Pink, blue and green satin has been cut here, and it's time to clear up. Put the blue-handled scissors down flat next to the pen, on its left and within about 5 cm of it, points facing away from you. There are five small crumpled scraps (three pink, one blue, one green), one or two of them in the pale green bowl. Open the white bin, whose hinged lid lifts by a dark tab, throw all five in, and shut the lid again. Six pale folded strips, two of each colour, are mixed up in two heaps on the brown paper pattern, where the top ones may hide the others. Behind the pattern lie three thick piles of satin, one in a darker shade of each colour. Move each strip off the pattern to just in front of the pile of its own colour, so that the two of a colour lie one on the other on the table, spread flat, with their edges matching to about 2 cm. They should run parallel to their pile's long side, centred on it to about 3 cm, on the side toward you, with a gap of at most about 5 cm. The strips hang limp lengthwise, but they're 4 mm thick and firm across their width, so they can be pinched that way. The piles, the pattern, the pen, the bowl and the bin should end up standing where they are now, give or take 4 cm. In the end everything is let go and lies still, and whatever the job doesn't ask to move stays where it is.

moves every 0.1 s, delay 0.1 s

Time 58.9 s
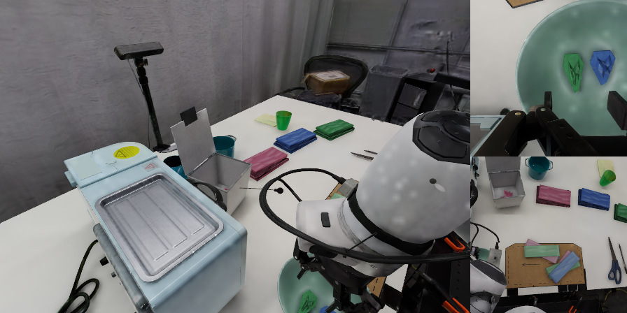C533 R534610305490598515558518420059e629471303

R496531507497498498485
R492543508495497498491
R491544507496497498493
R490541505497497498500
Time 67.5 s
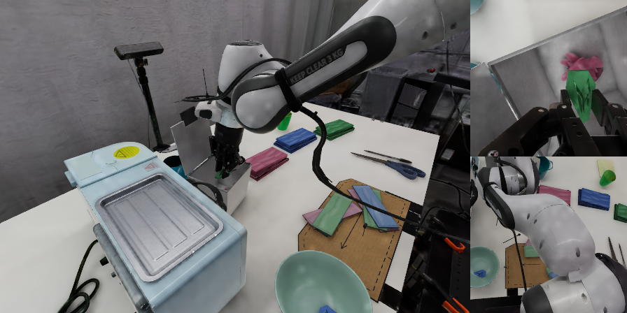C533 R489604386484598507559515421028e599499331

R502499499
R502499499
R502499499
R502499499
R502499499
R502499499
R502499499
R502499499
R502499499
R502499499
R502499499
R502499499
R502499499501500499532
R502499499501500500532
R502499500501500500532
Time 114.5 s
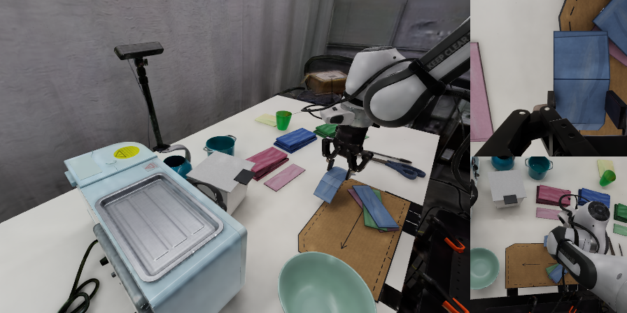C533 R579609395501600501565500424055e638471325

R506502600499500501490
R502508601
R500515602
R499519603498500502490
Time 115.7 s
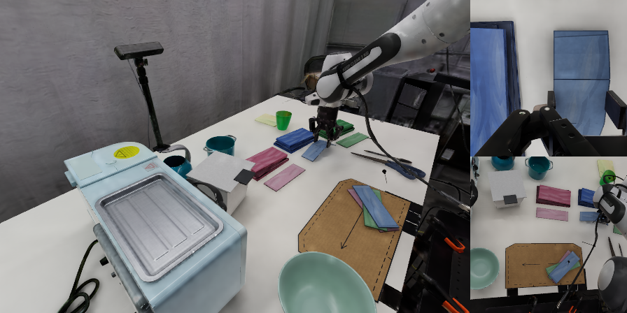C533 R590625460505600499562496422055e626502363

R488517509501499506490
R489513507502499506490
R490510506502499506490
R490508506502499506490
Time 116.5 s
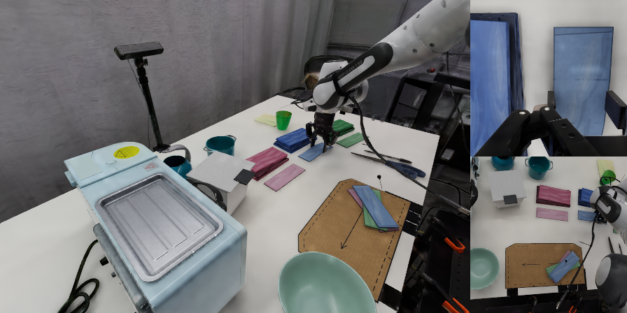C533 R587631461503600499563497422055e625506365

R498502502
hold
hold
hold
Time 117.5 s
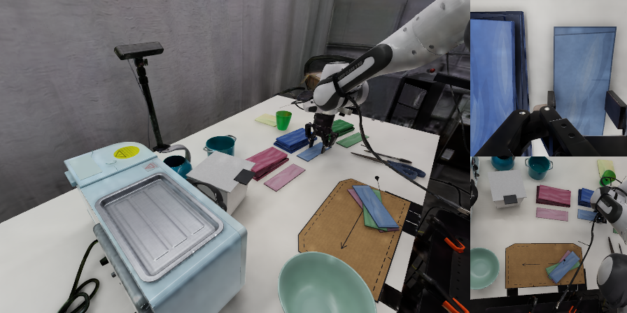C533 R586632462500600500563500422055e626507366

R501498499500500499513
R501498499500500499507
R501488499
R501478499
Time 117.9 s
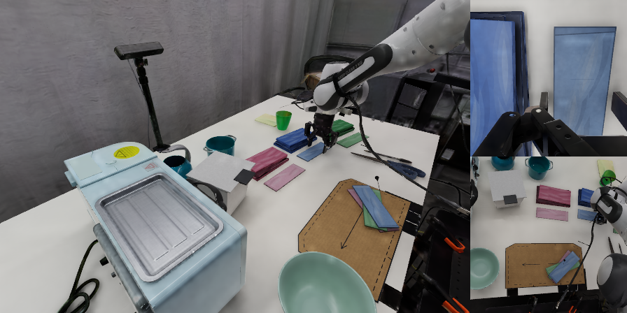C533 R586632462500600500563500422068e626506366

R504462482500511499500
R509451464499522499500
R514453442498536499500
R518458426497544499500
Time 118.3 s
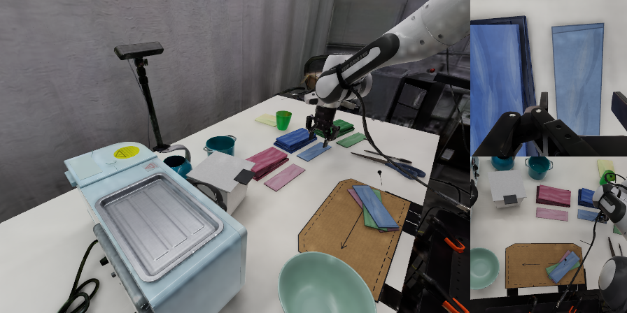C533 R586623460499600502554502416068e626500362

R520469419497549499500
R521478420498551499500
R520486424499552499500
R520490429500552500500
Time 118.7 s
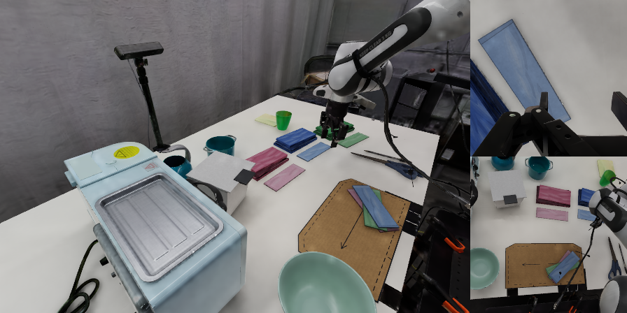C533 R589614444500600500518499402068e628487350

R519493432501553500500
R518494434501553500500
R517495435501552500500
R517496436502552500500
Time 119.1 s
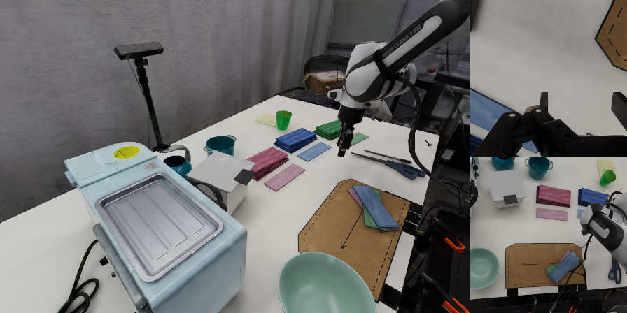C533 R593612423501600498461499408068e632477337

R517497436502551500500
R518498436502551499500
R518501434502551499500
R518503433502551499500
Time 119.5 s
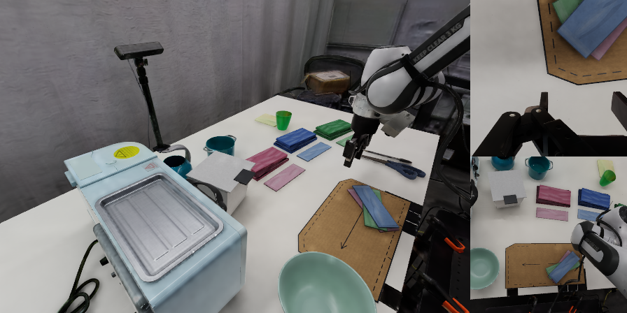C533 R596612406500600498420499440068e639472327

R518510428502550500500
R518516425502549500500
R516527435502537500500
R512535447502525500500
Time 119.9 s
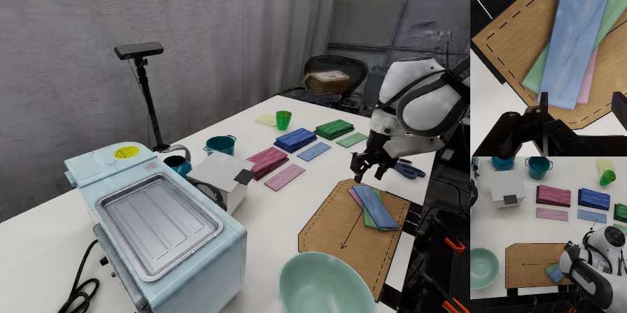C533 R600616386501600499401501484068e646468320

R508533468501514500500
R505530484501508500500
R503525494501505500500
R503522497
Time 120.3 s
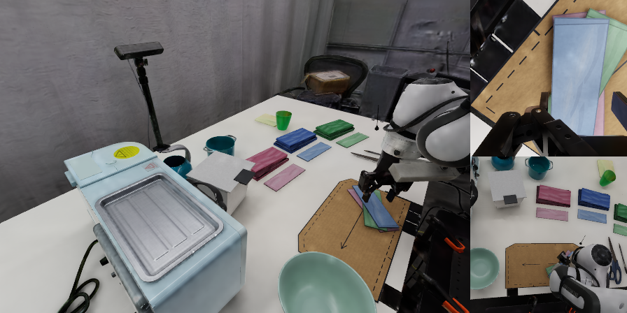C533 R603625375499600500400499500068e645468320

R502516497
R502511498
R501507499
R500504499
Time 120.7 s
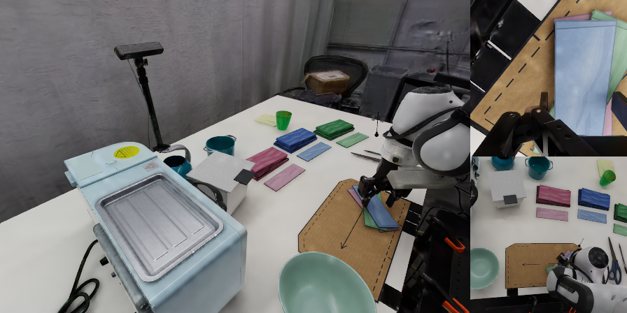C533 R603628375500600500400500502068e641470322

R499503499
R499503499
R500503499
R500503499
R500502500
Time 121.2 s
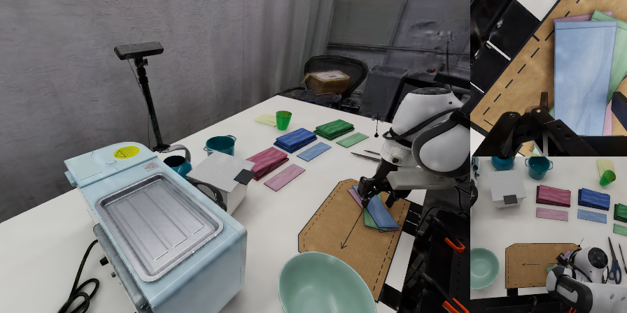C533 R603629375500600500400500502068e640470322

hold
hold
hold
hold
R500499500500500500460
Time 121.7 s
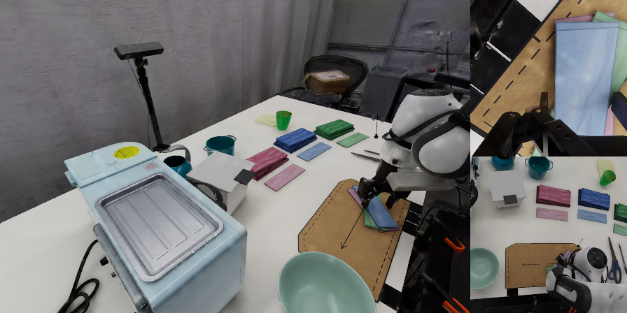C533 R603630374500600500400500501068e640470323

R500499500500500500460
R500499500500500500460
R500500500500500500460
R500500500500500500460
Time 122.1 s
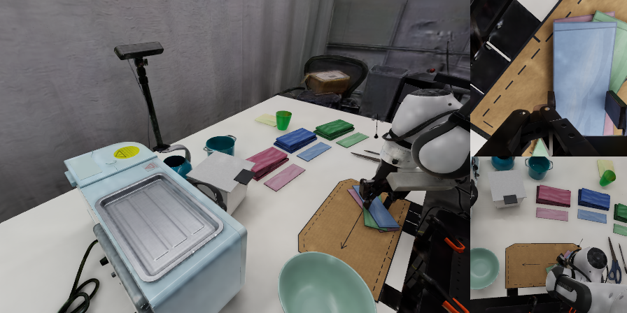C533 R603630374500600500400500501055e640470323

R500500500500500500460
R500489500
R500478500
R499462504
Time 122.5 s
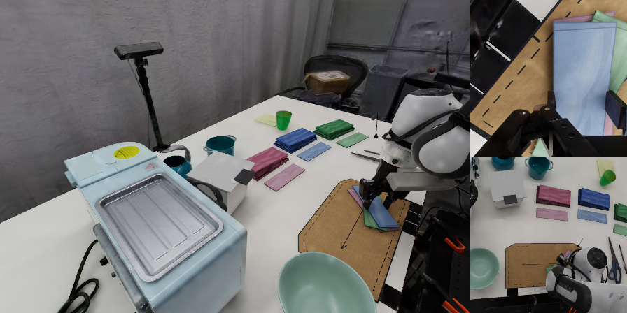C533 R603629375500600501400500501055e641470322

R499448506499503499490
R494444528499509499490
R490446549499515499490
R487457572499522499490
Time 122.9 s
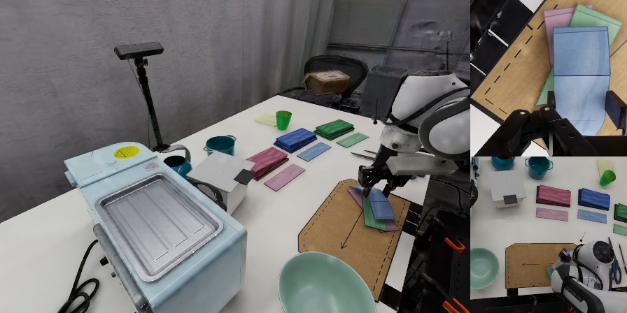C533 R600618379499600501400499503055e648468318

R486470586499528498490
R483483593498533497490
R480495597497535496490
R478505599497536495490
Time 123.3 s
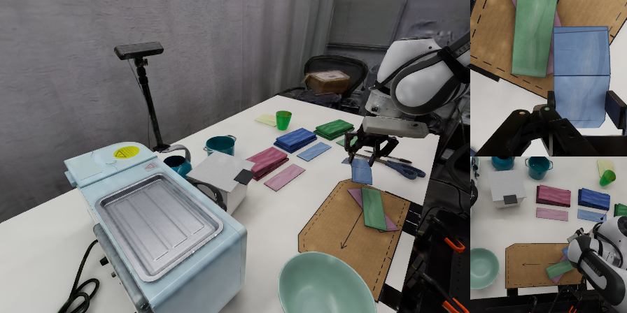C533 R594605402495600502404495528055e646469321

R477511601497537495490
R477517602496536495490
R477520603496534495490
R477528599496529495490
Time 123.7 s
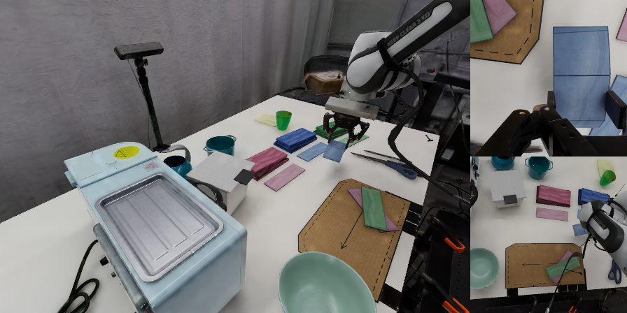C533 R587606429496600502419496558055e630478335

R478536595497526496490
R483547572497518496490
R489555550497512497490
R494553529497507497490
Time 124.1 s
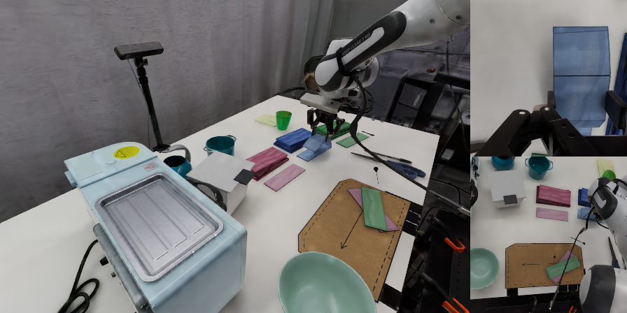C533 R581614453499600502433497574055e618494350

R498545516497505498490
R499530510498504499490
R500519509499504500490
R502511507500504501490
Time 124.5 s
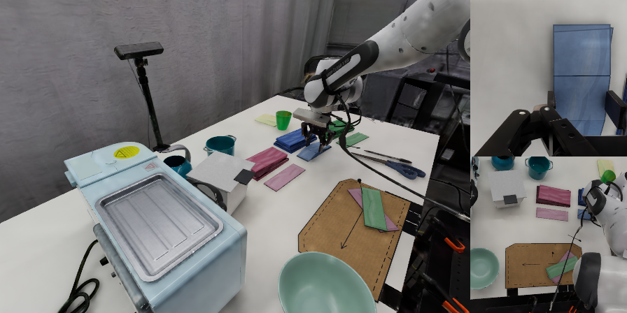C533 R580628456501600500434501575055e613505357

R503507506500504501490
R504505505500504501490
R504503505500504501490
R503503505500504501490
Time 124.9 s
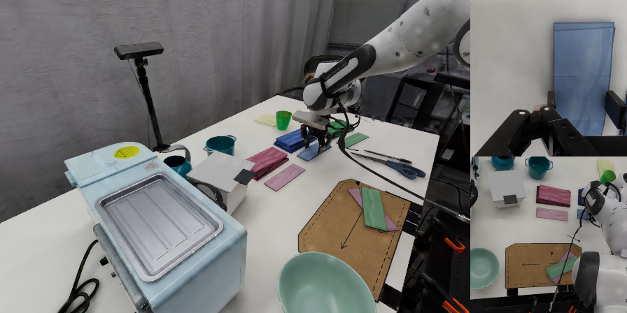C533 R580630456501600500434500575055e613506357

R503502504500504500490
R503502504500504500490
R504502504500504500490
R503502504500503500490
R503502504
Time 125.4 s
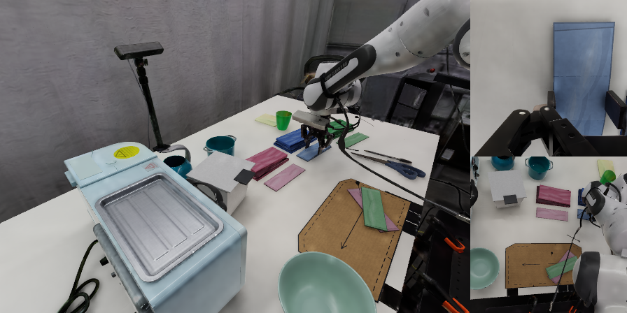C533 R580630457500600500436500577055e613507358

R501501503
R500500502
hold
hold
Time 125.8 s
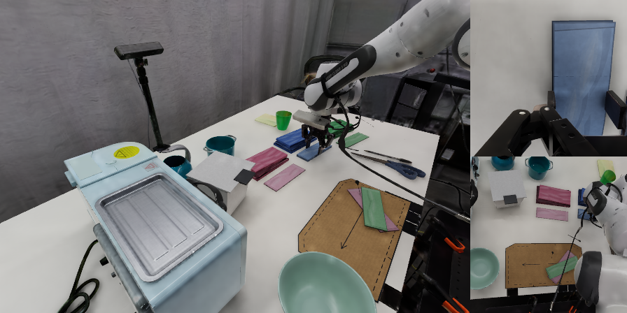C533 R581631457500600500437500578055e614507359

hold
hold
R502500500
hold
